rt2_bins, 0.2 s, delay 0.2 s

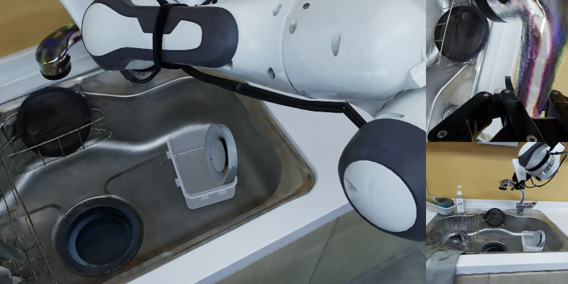R 825 178 509, 61 36 -70, 69 19 70, 29. Camera 91 341 1153, 50 -30 -81, -51 -86 0

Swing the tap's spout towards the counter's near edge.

0 119 117 128 127 129 156 255
